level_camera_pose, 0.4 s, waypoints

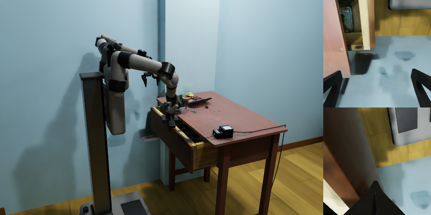R 48 771 1698, -5 99 13, -99 -4 -12, 0. L -73 562 2030, 0 100 1, -93 0 -38, 89. Camera 722, 0 34 94, 100 0 0
R512693675495599513401496488000 L482641758500600501407500462089

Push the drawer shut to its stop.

R518692676498599515401500489000
